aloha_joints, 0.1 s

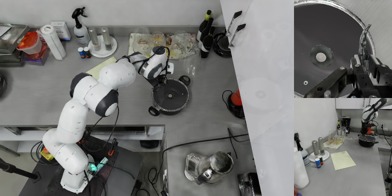R joints -22 32 0 -99 -4 132 12, 626 -253 163, 0 -4 -100, 50 86 -4, 19. Camera -122 -452 1474, 42 16 -89, 35 -94 0
[-0.379, 0.559, 0.004, -1.727, -0.076, 2.312, 0.207, 0.22]

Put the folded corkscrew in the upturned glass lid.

[-0.453, 0.563, 0.014, -1.686, -0.027, 2.259, 0.107, 0.00]
